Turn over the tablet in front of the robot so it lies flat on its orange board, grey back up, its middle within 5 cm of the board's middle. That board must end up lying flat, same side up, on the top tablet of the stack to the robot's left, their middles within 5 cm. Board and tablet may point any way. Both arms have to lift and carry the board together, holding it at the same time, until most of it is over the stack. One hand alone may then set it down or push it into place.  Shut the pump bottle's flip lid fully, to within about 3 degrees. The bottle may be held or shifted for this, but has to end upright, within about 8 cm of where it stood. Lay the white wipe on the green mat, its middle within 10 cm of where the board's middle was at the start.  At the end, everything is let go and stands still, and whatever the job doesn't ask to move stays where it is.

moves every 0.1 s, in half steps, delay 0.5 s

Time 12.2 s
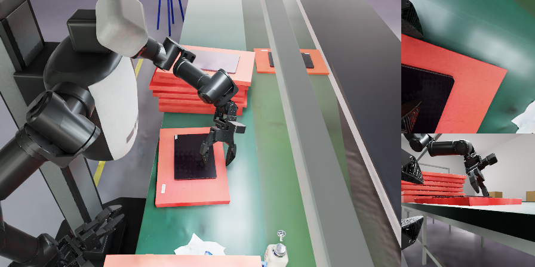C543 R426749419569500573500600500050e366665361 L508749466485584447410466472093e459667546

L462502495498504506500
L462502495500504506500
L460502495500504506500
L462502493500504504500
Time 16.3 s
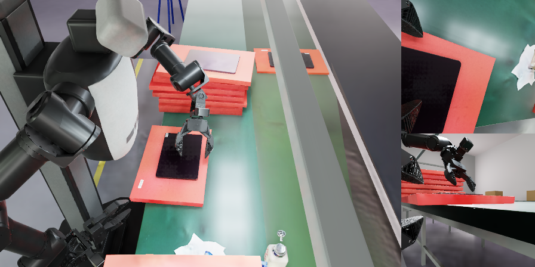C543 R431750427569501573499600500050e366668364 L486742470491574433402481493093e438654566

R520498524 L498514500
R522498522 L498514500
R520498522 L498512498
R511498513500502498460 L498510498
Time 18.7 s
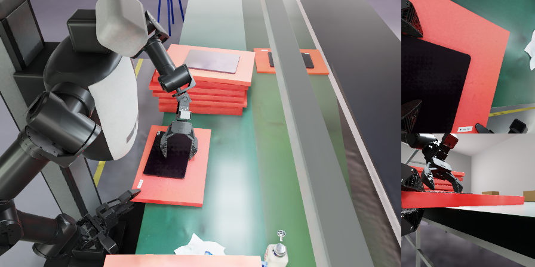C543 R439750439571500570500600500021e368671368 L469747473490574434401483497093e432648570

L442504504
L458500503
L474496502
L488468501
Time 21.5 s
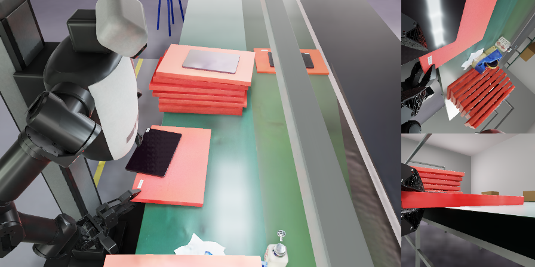C543 R439750439571500570500600500021e369671366 L428728480546516413445429457056e406648568

L490522521479472512495
L490522521477472512493
L490520521477472512495
L492522521477470512494
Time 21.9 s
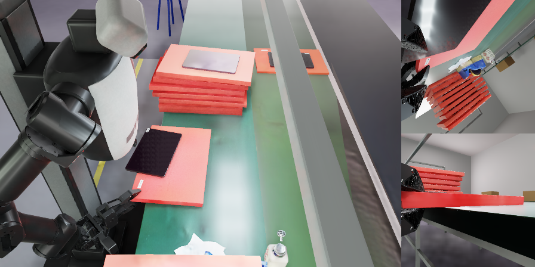C543 R439750439571500570500600500021e369671366 L425731484562507422460417462049e395655560

L490522519477472512500
L493524517477472512500
L496526520479472512500
L497516510487484507500
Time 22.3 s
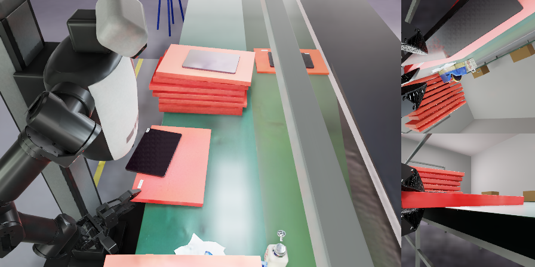C543 R439750439571500570500600500021e369671366 L423736490578500437477407471041e386659552

L500514506490486505500e480506474
L501516508485482507500e478506470
L499516508485482507500
L500510506494490504500
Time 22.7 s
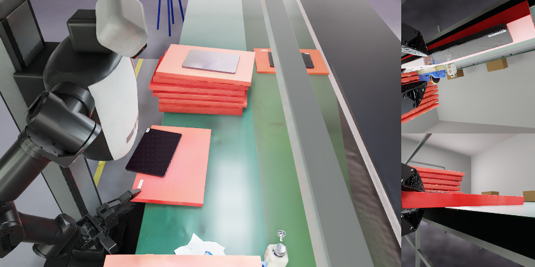C543 R439750439571500570500600500021e369671366 L422740494588499452489402482039e382662545

L500510504494490504500
L502512506490486505500
L502514504488486505500
L504514506488486505500
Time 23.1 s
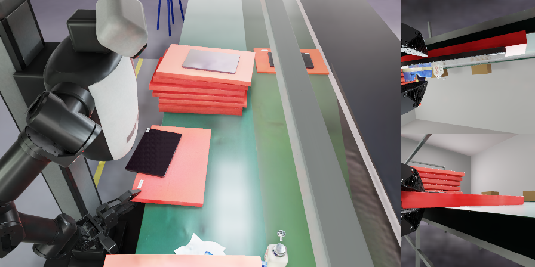C543 R439750439571500570500600500021e369671366 L421743495593499462495401491039e379664541

L504508504494492504500e483498481
Le485496487
L500502506
hold
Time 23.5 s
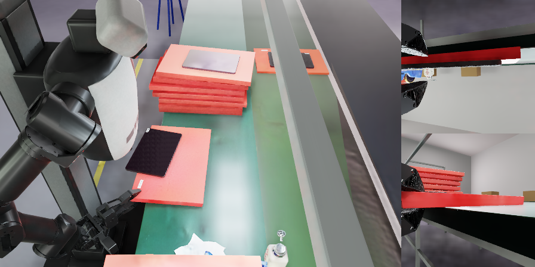C543 R439750439571500570500600500021e369671366 L421745497595500470499400497039e377665538

hold
hold
hold
hold
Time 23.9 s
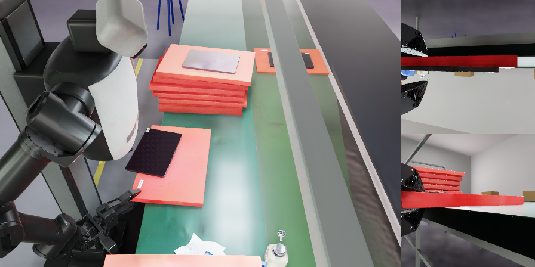C543 R439750439571500570500600500021e369671366 L422746497596500473500400499039e376665535

L508500497
L517500493
L529498490
L535498489
L525496492
L521496494e494498496
L521498494e492496495
L520498498
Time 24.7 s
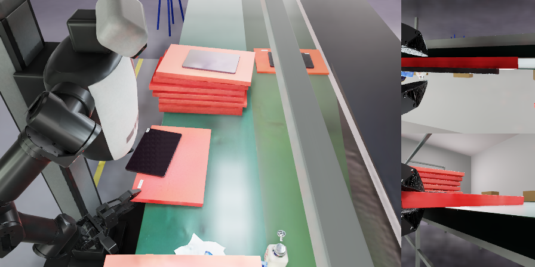C543 R439750439571500570500600500021e369671366 L424746496597501474501400499039e376665536

L512498497
L510498497
L512498495
L516498495
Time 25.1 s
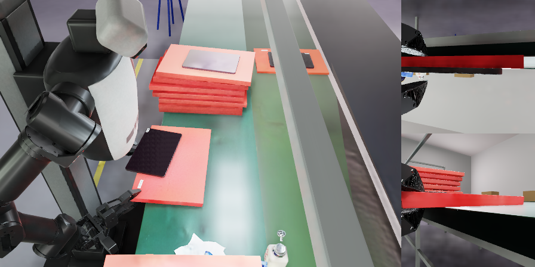C543 R439750439571500570500600500021e369671366 L429746495596501473501400499039e376665536

L516498495
L514498497
L508498499500500498461
L504498498500500498461
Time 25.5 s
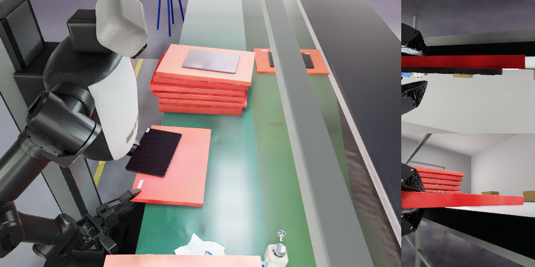C543 R439750439571500570500600500021e369671366 L431746494597501474501400500039e376664536

L502498500500500498472
L500502500500500500491
L500502498500500500491
L500502498502500502491
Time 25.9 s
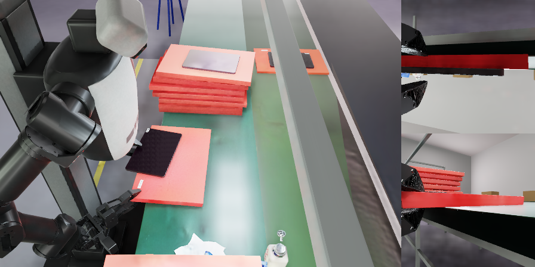C543 R439750439571500570500600500021e369671366 L434746493597501474501400500028e376665536

hold
hold
hold
hold
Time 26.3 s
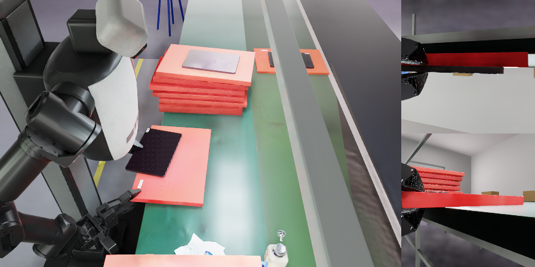C543 R439750439571500570500600500021e369671366 L434746493597500474500400500010e376665536

L502492498
L502482498
L510462499
L516444497
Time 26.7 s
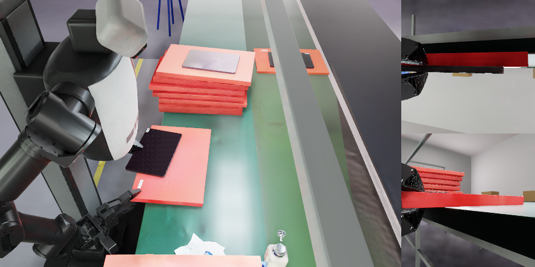C543 R439750439571500570500600500021e369671366 L434746493597500475500400499010e376664537

L542432495498502494491
L563432493
L585430494498502494491
L593428491
L597426491e514474533
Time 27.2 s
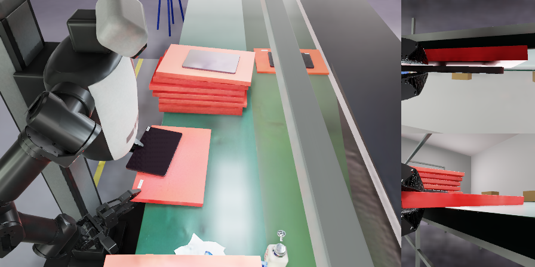C543 R439750439571500570500600500021e369671366 L436741494597503475503400498010e376660541

L599424492496500494491e512478527
L599426496
L599424494498500494491
L599422492498502494491
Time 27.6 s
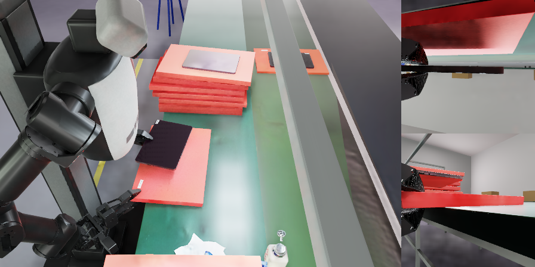C543 R439750439571500570500600500021e369671366 L450730493597503474503400498010e378655548

L601420492499502492491
L601420492499500492491e525500516
L601418490499500492491e523504512
L563442495525502484491
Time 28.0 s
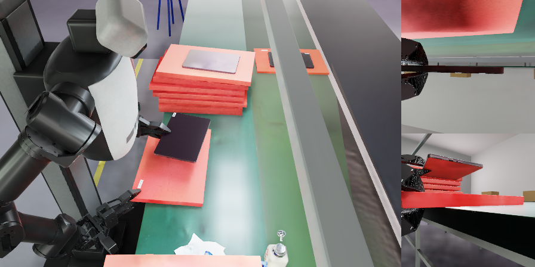C543 R439750439571500570500600500021e369671366 L469719492597504475504400499010e382651554

L524464496552502476491
L500490498576500476491
L498494496584500474491
L502490498556500480491
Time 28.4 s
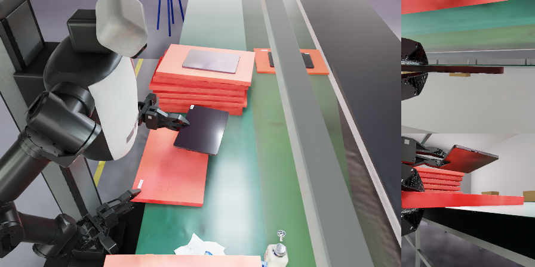C543 R439750439571500570500600500021e369671366 L489708490597505475505400499010e387652558

L502492500562500479491e478508478
L504488500584502472491e470504474
L504490506562500479491
L505496512566498479491
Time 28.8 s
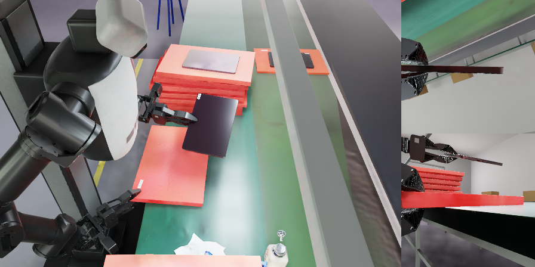C543 R439750439571500570500600500021e369671366 L492704490596502474488414450010e386655555

L502488502590500471491
L506488506601500468491
L507488511601498470491
L508482507601500468491
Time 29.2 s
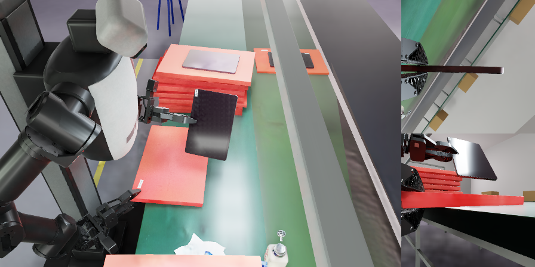C543 R439750439571500570500600500021e369671366 L491704490596502474479448418010e382656551

L506480506601500468491
L506482504597500469491e464486469
L506482502595500469491e467492465
L506484502587498471491
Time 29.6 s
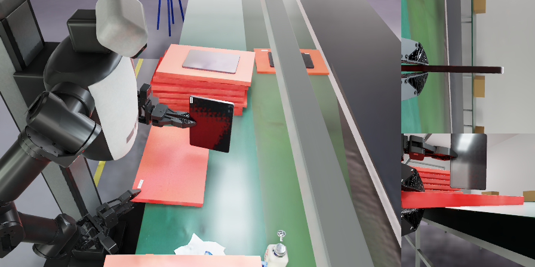C543 R439750439571500570500600500021e369671366 L491705489596502473473521406010e377654548

L504484500578498474491
L502486494564500479491
L500488494553500484491
L502488496529500490491
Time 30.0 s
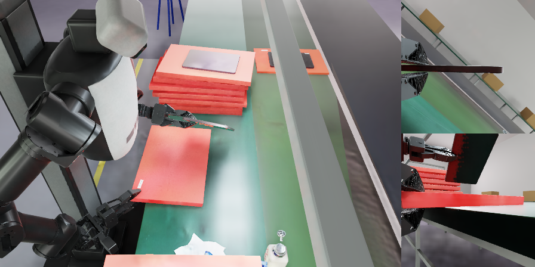C543 R439750439571500570500600500021e369671366 L491705490596502473484584449010e370651543

L502488496504500496491
L502488496
L502488496
L502490496
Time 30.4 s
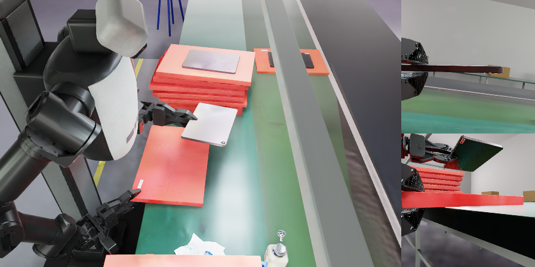C543 R439750439571500570500600500021e369671366 L492704491596502473498600499010e367651538

L502490496
L502492498
L502494498
L500496498
hold
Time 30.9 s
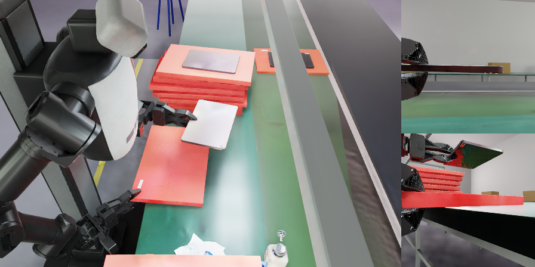C543 R439750439571500570500600500021e369671366 L491704490596502473499600501010e366651537

hold
hold
hold
L486510495502500504491
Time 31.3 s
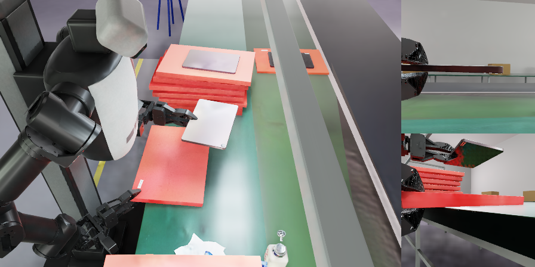C543 R439750439571500570500600500021e369671366 L492703490596501473499600501010e366651537

L473522492503500508491
L455538487505500516491
L443546486506502523491
L449540488505502518491
L451536488505500516491
L445542486506500521491
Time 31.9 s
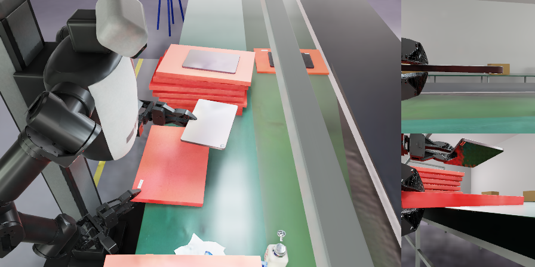C543 R439750439571500570500600500021e369671366 L489704489596503473497600502010e365650537

L449542486504500520491
L451538486505500518491
L445542486507502519491
L447540486505502518491
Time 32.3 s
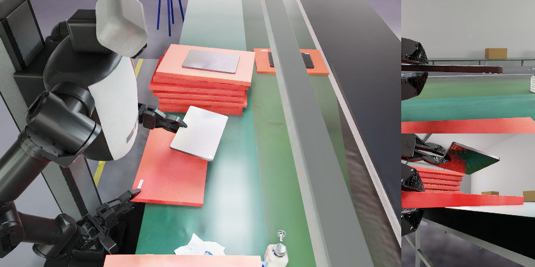C543 R439750439571500570500600500021e369671366 L480712487595516472486599506010e362644536

L451542490505500518491
L453546490507500517491
L461548491503500512491
L474542496501500508491
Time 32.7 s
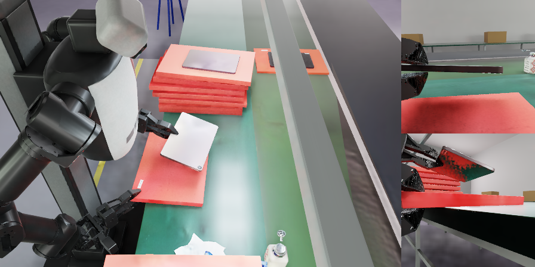C543 R439750439571500570500600500021e369671366 L469720483591529472473596510010e359640534

L488536501502500504509
L490536499
L490536501500498500516
L486540501498500502515e512524503
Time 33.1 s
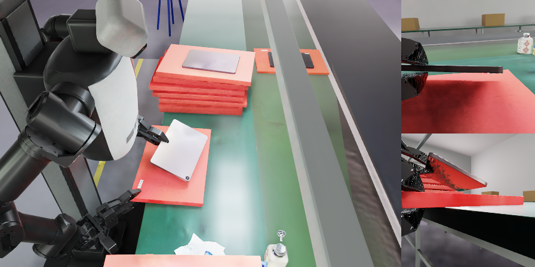C543 R439750439571500570500600500021e369671366 L461728481588539473463592514010e358638532

L482536503500500504522e511516509
L478530504502500504515
L467522510500500504509
L459516513
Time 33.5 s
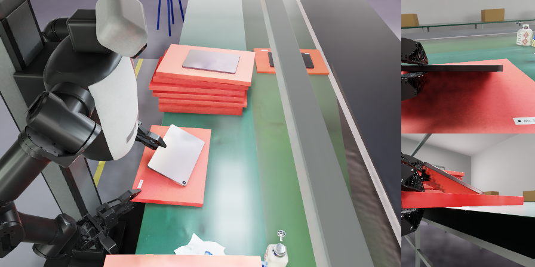C543 R439750439571500570500600500021e369671366 L459735481588539473463592514017e358642531

L455512515
L453512516
L453510535500502500500
L452508552498504494500
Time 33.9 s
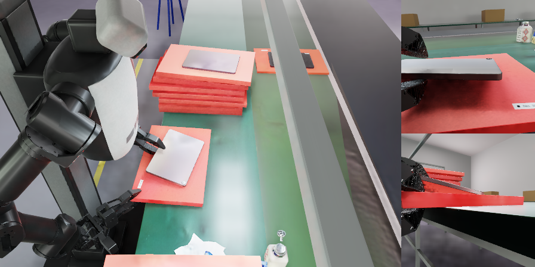C543 R439750439571500570500600500021e369671366 L457738482588539473464592513035e359643531

L453512569498506494509
L454512571496506494509
L463510559498506494507
L467516562498506494506
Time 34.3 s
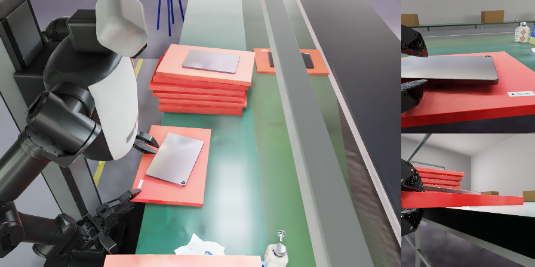C543 R439750439571501570499600500021e369671366 L450737485589536472466593512035e359640534

L467518570497506492505
L475520562500506496500
L481528561500506496500
L483530567497506492500
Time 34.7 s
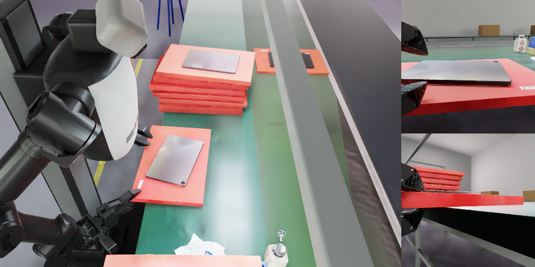C543 R439750439571501570499600500021e369671366 L442736498590526466476597509043e362639541

L485532561
L492536558502504498500
L492538558500504496500
L496542558500504498500
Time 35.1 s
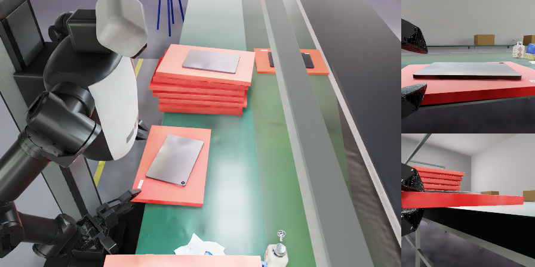C543 R439750439571501570499600500021e369671366 L438737507590519461482598507047e366641545

L495528534
L496524530502502500500
L494524528
L496528530502502502500
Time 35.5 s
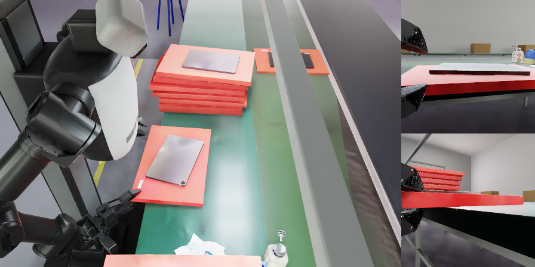C543 R439750439571501570499600500021e369671366 L437742519590512458489599506047e371647547

L494522524500502502500
L494520520
L495518518502502502500
L493516515
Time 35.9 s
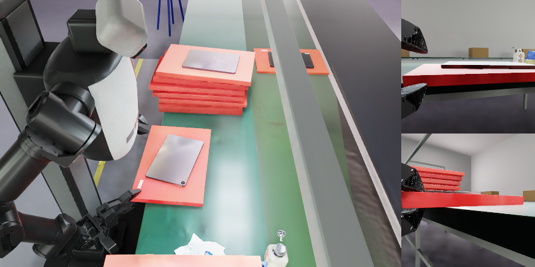C543 R439750439571501570499600500021e369671366 L437745525589510456491600505047e376653548

L495518518502500502500
L493518515500500500500
L495516512
L496514506
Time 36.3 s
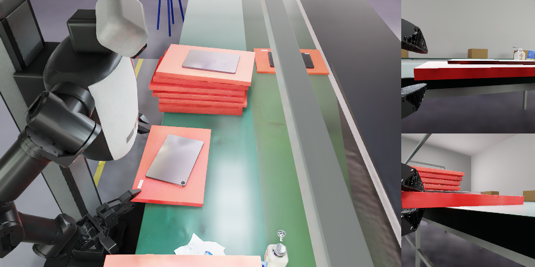C543 R439750439571500570499600500021e369671366 L437747528589508455493600504047e379657548

L494508504
L492508503
L492508503
L494506502
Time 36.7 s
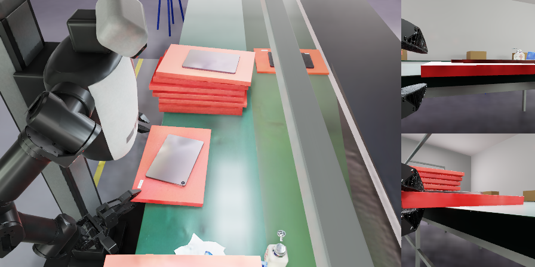C543 R439750439571500570499600500021e369671366 L437749531589506454495600504047e381660547

L496504500
hold
hold
hold
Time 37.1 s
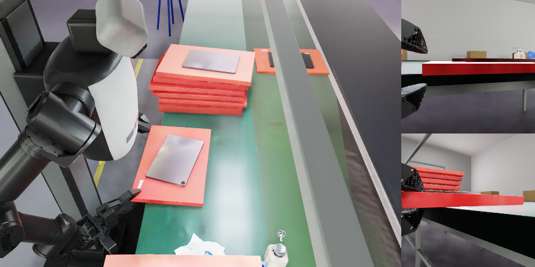C543 R439750439571500570499600500021e369671366 L437750531589507454494600504047e382661547

hold
L508500497
L517500493498500498500
L529496488496500494500
L535498487497500492500
L525498488498500494500
L521498490498500496500
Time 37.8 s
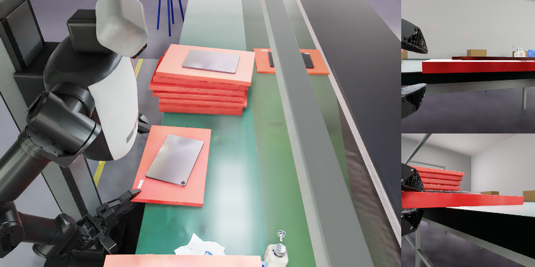C543 R439750439571500570499600500021e369671366 L436750531588509454492600504047e382661547

L521498490
L523498490498502496500
L515498493
L512498495498500496500e499510490
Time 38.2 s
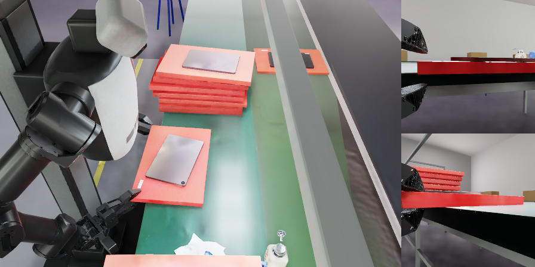C543 R439750439571500570500600500021e369671366 L442750529589504454496600502047e383662546

L513500493e497508488
L518498497
L520496496498500496500
L516496495
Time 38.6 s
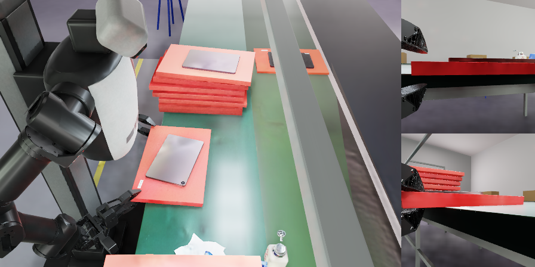C543 R439750439571500570500600500021e369671366 L445750527589503454498600502047e383664546

L510498499500500498460
L502500498500500498460
L502498498500500498462
L502500500500500500480
